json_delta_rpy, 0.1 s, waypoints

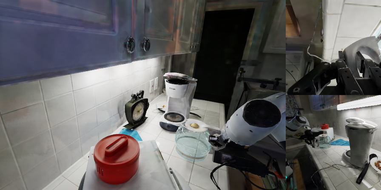R 319 -30 113, 4 -62 -78, 100 6 1, 21. Camera 435 564 523, 38 -86 -34, -91 -41 3

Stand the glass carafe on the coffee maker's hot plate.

{"arm": {"position": {"x": -5.4, "y": -2.2, "z": 14.5}, "rotation": {"roll": 0.4, "pitch": 0.2, "yaw": -0.6}, "grip": 0.00}}
